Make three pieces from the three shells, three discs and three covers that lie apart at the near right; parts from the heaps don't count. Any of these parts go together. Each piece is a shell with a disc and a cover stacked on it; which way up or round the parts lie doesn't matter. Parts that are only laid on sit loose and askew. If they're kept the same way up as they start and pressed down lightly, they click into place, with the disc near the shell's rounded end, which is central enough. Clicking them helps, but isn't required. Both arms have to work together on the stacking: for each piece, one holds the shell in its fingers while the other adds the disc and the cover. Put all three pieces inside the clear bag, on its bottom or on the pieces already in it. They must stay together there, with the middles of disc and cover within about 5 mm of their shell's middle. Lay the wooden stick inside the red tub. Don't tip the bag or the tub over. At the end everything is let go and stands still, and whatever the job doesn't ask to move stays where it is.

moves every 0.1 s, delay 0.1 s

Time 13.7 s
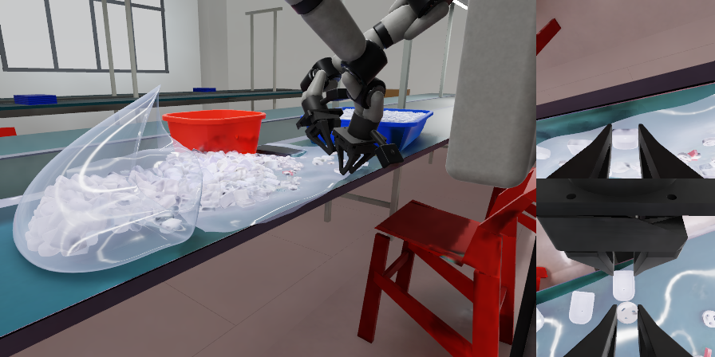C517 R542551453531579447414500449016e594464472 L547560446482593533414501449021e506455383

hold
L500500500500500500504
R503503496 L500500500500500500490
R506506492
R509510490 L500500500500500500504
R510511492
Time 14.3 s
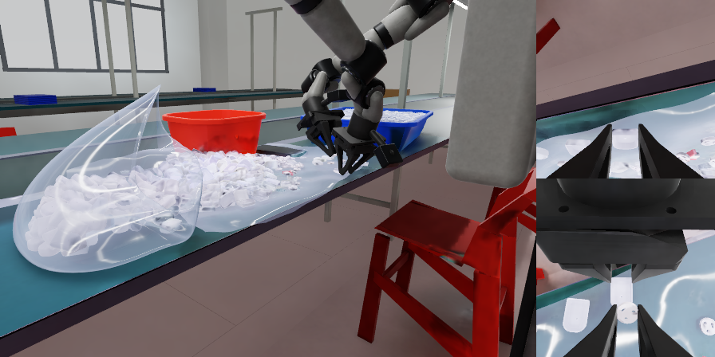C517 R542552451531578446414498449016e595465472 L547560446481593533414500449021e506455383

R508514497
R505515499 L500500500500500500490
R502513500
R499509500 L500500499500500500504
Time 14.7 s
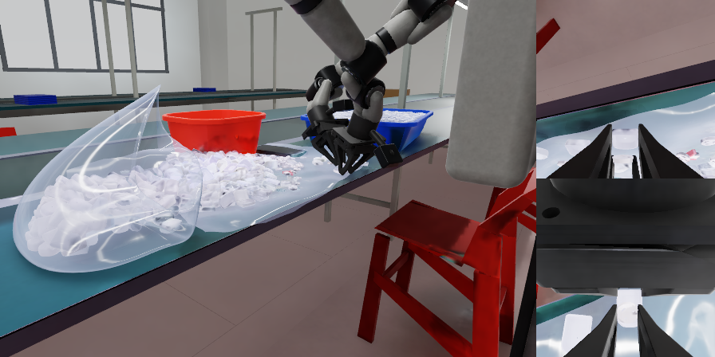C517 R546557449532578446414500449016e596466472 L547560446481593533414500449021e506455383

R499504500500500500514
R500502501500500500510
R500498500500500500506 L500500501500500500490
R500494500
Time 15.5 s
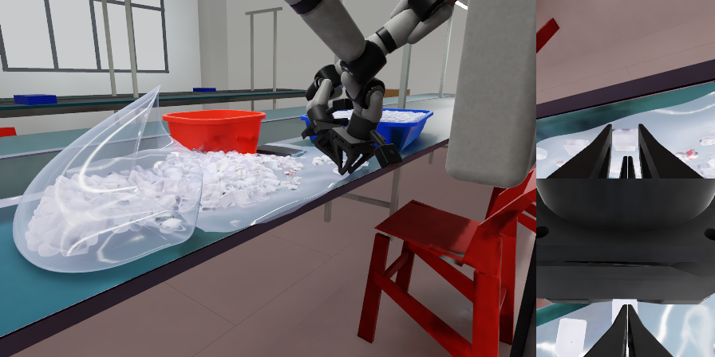C517 R545556448531578446414499449001e596466472 L547560445481593533414500449021e506455383

R503503498501500500505
R502504500 L501500500500500500504
R501507503
R499508503 L500500500500500500490
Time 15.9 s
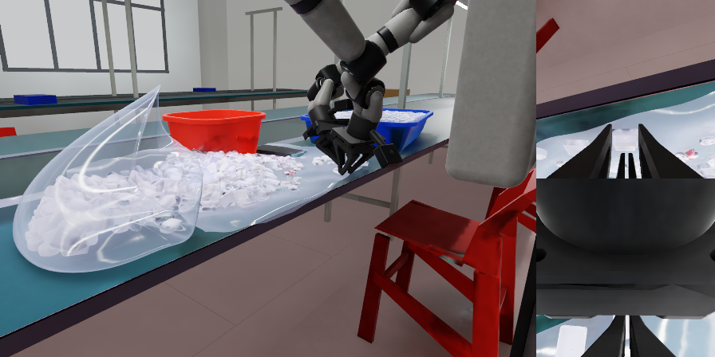C517 R546557447532578446414500449003e596466472 L547560445481593532414500449021e506455383

R499508504
R497507503 L500500500500500500504
R498506503
R499506502
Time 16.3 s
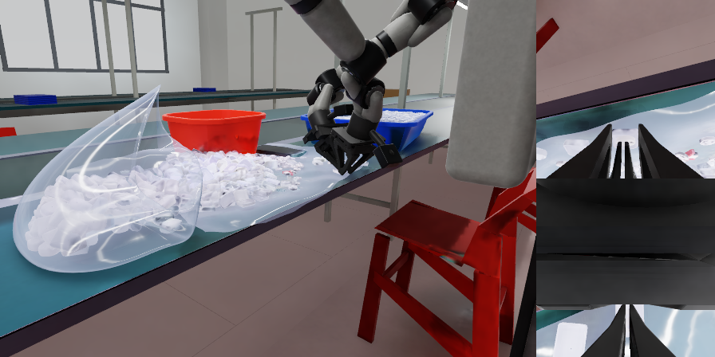C517 R546559448531578446414499450003e596468472 L547560445481593532414500449021e506455383

R499496502 L500500500500500500490
R499488502
R497481509501510499506 L500500500500500500504
R496478517501518500506
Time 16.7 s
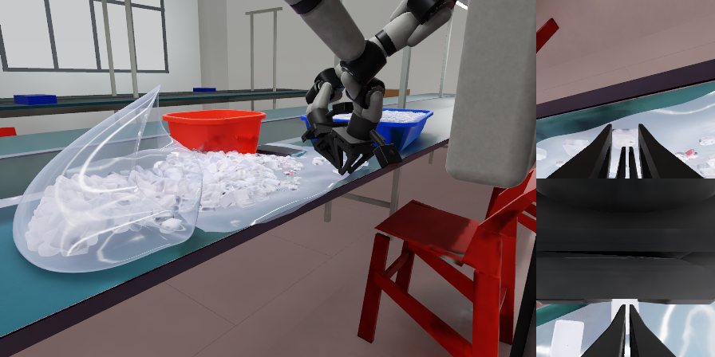C517 R544556448529578444412498452004e597466472 L547560445481593532414500449021e506455383

R497486529501530499512
R497492533501537499510 L500500500500500500490
R496496533501539499514
R497496532500539499509 L500500500500500500504
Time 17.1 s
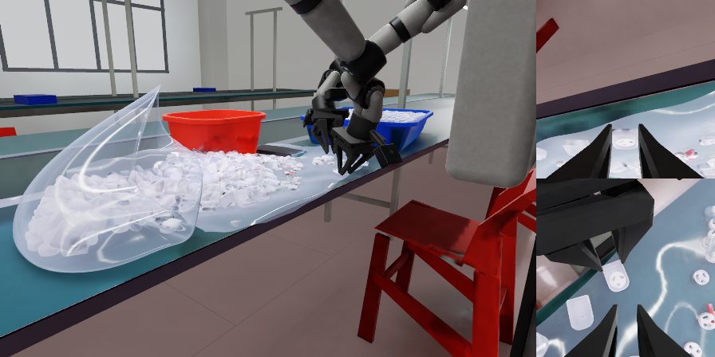C517 R541551458505578438400499491017e605459474 L547560445481593532414500449021e506455383

R495494532500539499514
R495494532500539499509
R496495530500536499512 L500500500500500500490
R497496527500532499508
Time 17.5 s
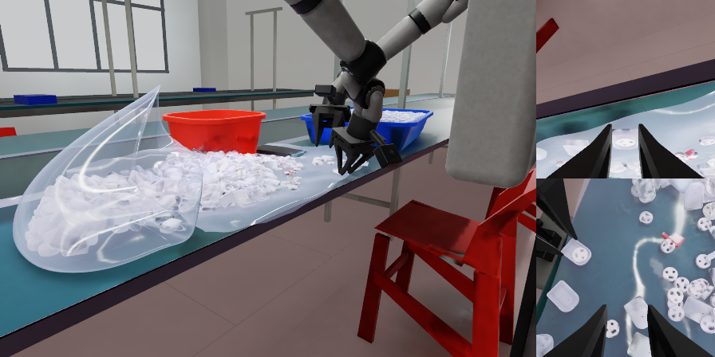C517 R537550470471577443410499545033e615454475 L547560445481593532414500449021e506455383

R499498521500526499510 L500500500500500500504
R499500517500521499506
R500507510500513499500 L500500500500500500490
R501514506500508499500
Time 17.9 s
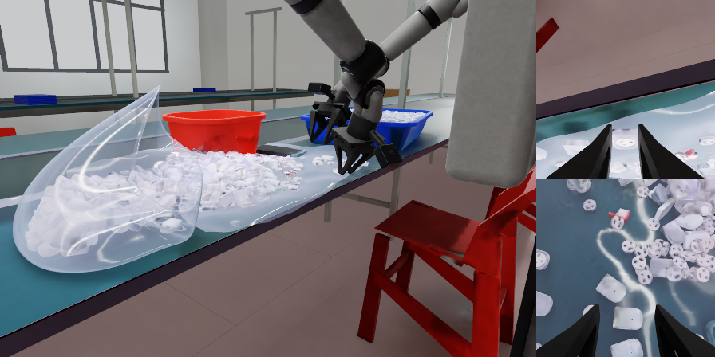C517 R535549478454577456431500572044e619451474 L547560445481593532414500449021e506455383

R502517502500504499500 L500500500500500500504
R502517501
R500509499
R499504500 L500500500500500500490
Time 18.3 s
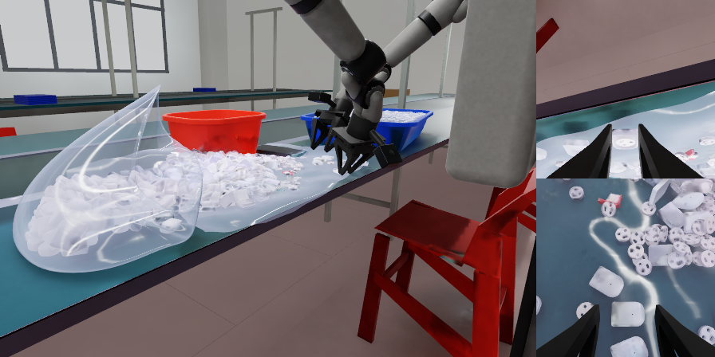C517 R537555478453578459435501576044e619454474 L547560445481593532414500449021e506455383

R499500502
R498499502 L500500500500500500504
R498499502
R499499502
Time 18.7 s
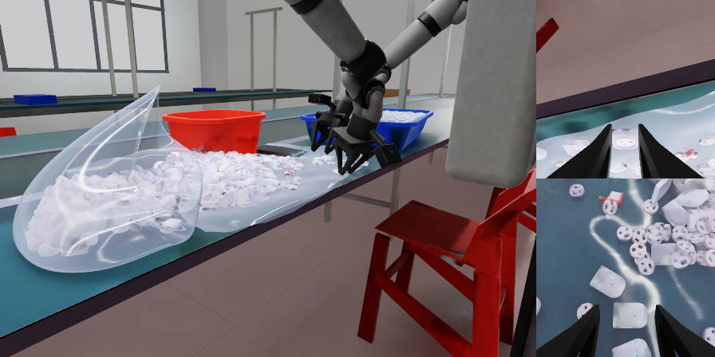C517 R537555478453578459435501576044e618454474 L547560445481593532414500449021e506455383

L500500500500500500490
hold
L500500500500500500504
R500504501
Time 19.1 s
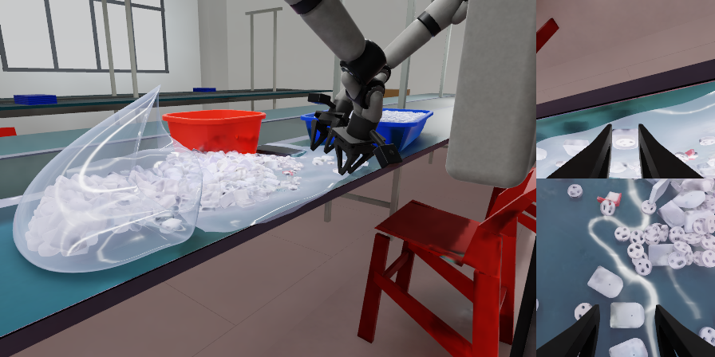C517 R536555479453578459435500576044e618454474 L547560445481593532414500449021e506455383

R501508501
R501510500 L500500500500500500490
R500509498
R499507499 L500500500500500500504
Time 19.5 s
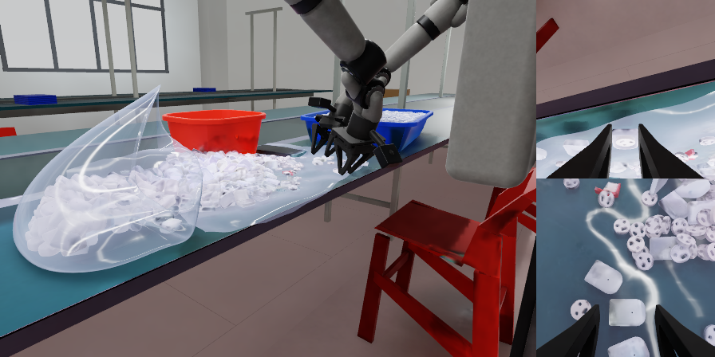C517 R537558479453578459435501576044e618456474 L547560445481593532414500449021e506455383

R499506499
R499506499
R499506499 L500500500500500500490
R499503500500500501480
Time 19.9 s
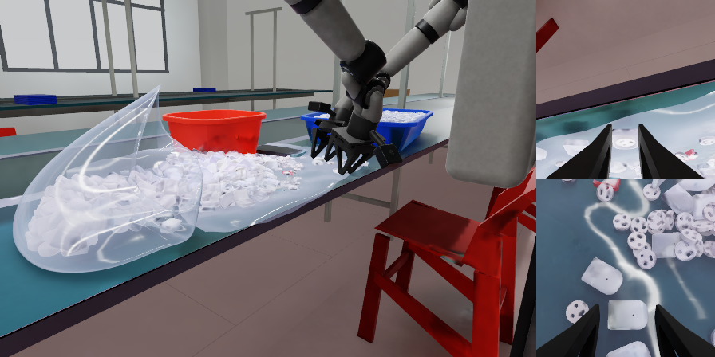C517 R537560479453578459435501576044e617458474 L547560445481593532414500449021e506455383

R499502499500500501480 L500500500500500500504
R501502498499499500490
R501501498499499500495 L500500500500500500490
R501493499500500499494
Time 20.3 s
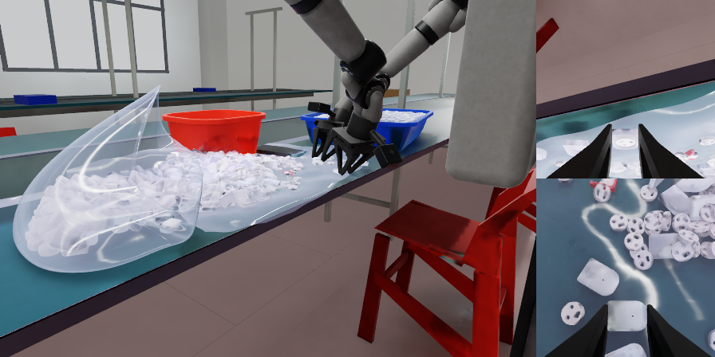C517 R536560479452578459435500576030e617458474 L547560445481593532414500449021e506455383

R501485499500500499494 L500500500500500500504
R501472494500493500504
R504465493500487500500
R507471485500474500500 L500500500500500500490
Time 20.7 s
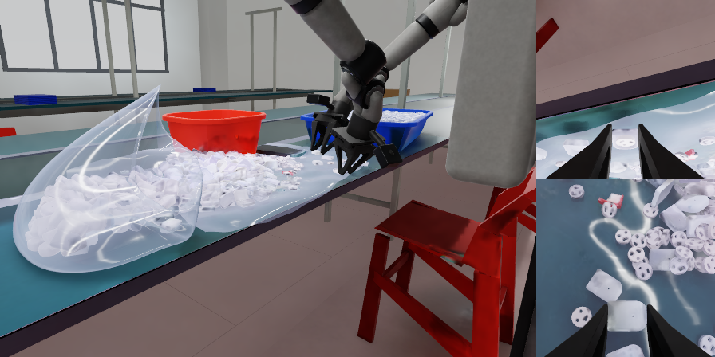C517 R536554478455578457431500572030e617455474 L547560445481593532414500449021e506455383

R507479477500464500500
R508490474500460499500 L500500500500500500504
R504494473500459500500
R503494472500459501500
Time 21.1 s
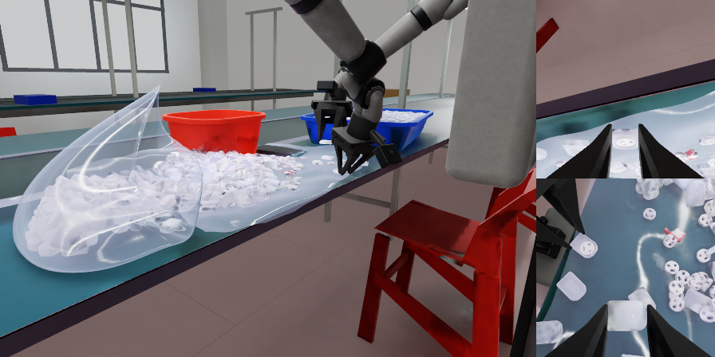C517 R540547469481578440405500531030e614453475 L547560445481593532414500449021e506455383

R504495472500459500500 L500500500500500500490
R504496475500463500500
R502496478500467500500e478514498 L500500500500500500504
R503499482500473500500e482512498
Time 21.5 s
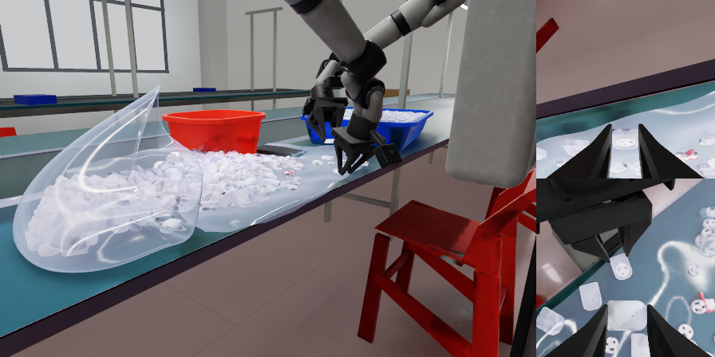C517 R541545459514578439403500477030e604458475 L547560445481593532414500449021e506455383

R504503485500478500500
R504510490500485499500 L500500500500500500490
R501514494500491500500
R501515498500496500500 L500500500500500500504
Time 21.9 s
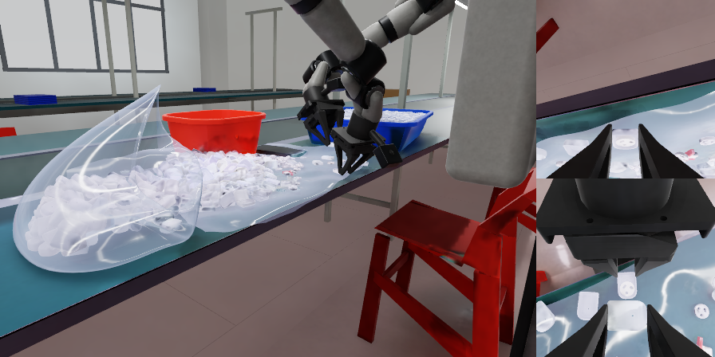C517 R542547454529578445412499452030e598462473 L547560445481593532414500449021e506455383

R502514499e488504496
R501508500e490499497 L500500500500500500490
hold
R498498500 L500500500500500500504
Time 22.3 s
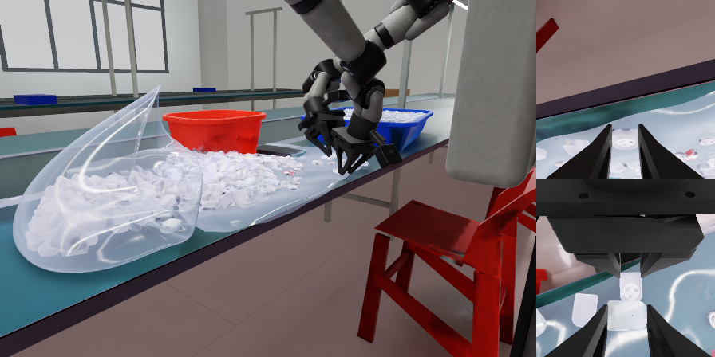C517 R543552453531578446413500450030e595464472 L547560445481593532414500449021e506455383

hold
hold
L500500500500500500490
hold
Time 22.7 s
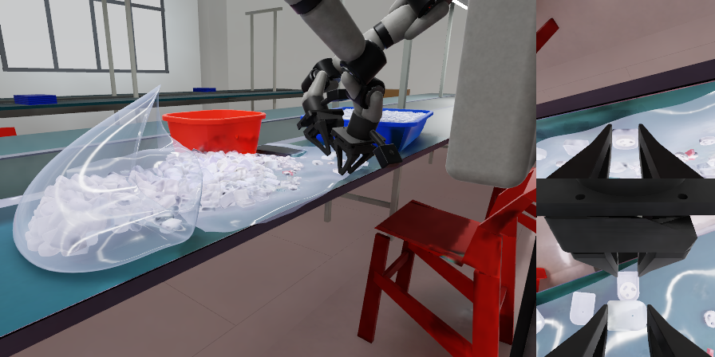C517 R542551453531578446414500450030e594464472 L547560445481593532414500449021e506455383

L500500500500500500504
R503501495
R506502489
R508503486 L500500500500500500490
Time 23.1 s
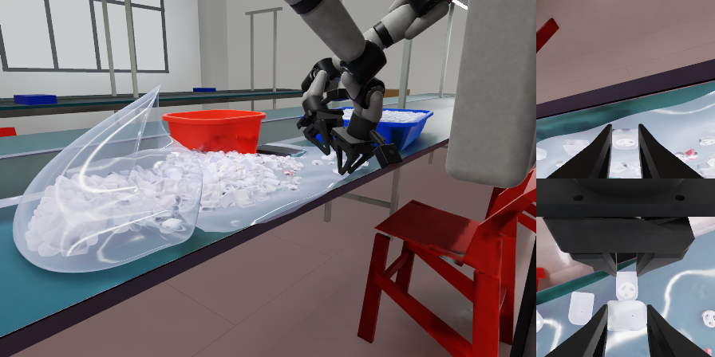C517 R542551452530578446414499449030e595464472 L547560445481593532414500449021e506455383

R510505489
R508507495 L500500500500500500504
R505509498
R503511499
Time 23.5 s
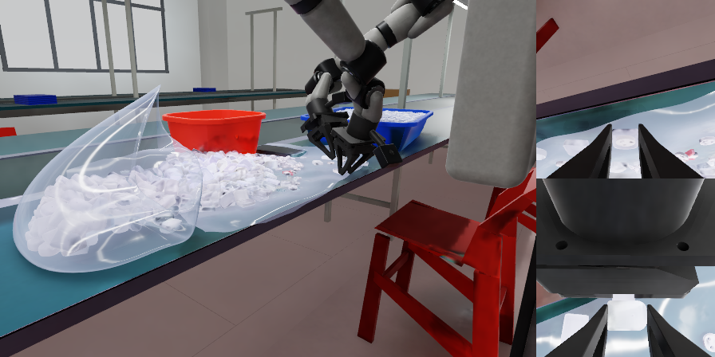C517 R544553448531579446414499449030e596464472 L547560445481593532414500449021e506455383

R502512499 L500500500500500500490
R501511499 L500500500500500500509
R499510498 Le498504496
R500509499 Le497505496
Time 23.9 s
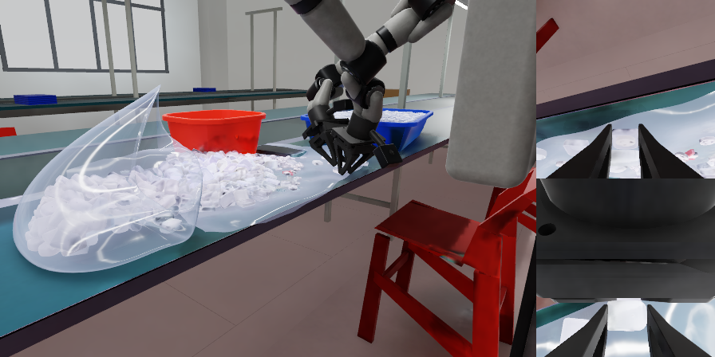C517 R545557448531578446414500449030e596466472 L547560445481593532414500449021e506455383

R501510500
R501509500
R501507500
R501505500 L500500500500500500490
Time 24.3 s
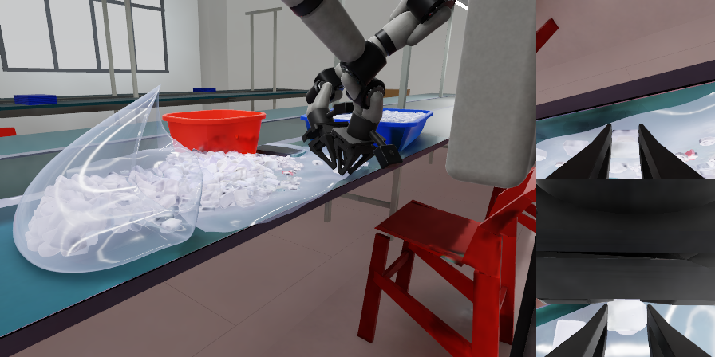C517 R545558448531578446414499448030e595467472 L547561445481593532414500449021e506456382

R501502500
R501501500500501499514
R501499500500501499512
R500490502500501499509
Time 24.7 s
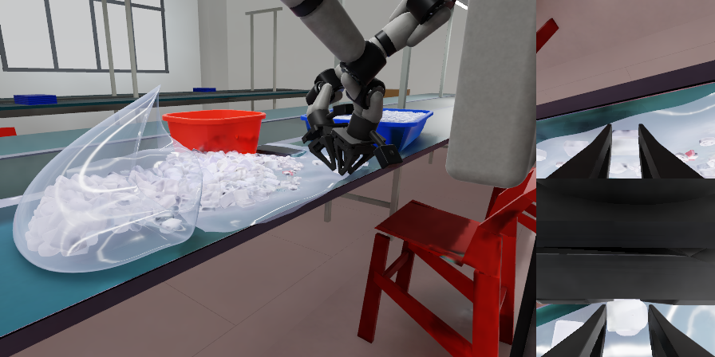C517 R545559448531578446414499449037e595467472 L547561445481593532414500449021e506456382

R498481504
R492477515
R488478524
R489484523
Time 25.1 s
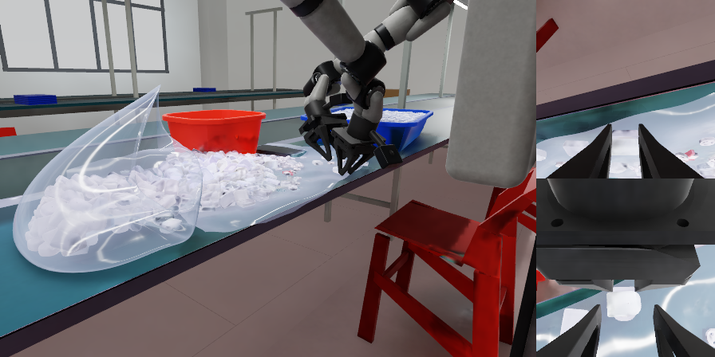C517 R543553451532578446414500450041e595465472 L547561445481593532414500449021e506456382

R490488514
R494494505e490494497
R498498501e493494498
R499498500 L501500500500500500504
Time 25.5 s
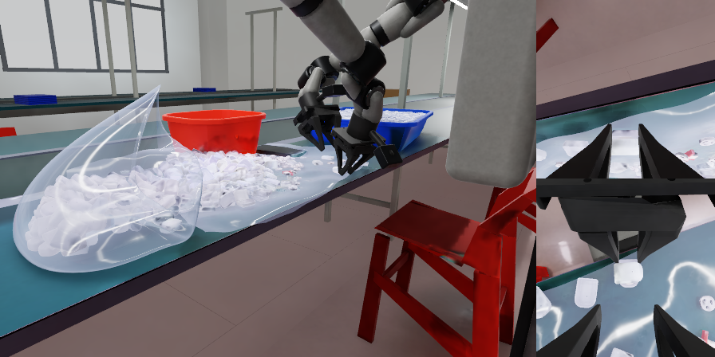C517 R541549457532578446413501450041e592463472 L547561445481593532414500449021e506456382

R498498499 L501500500501500499490
L500500500500500499493
L500500500500500500494
L500500501500500500493
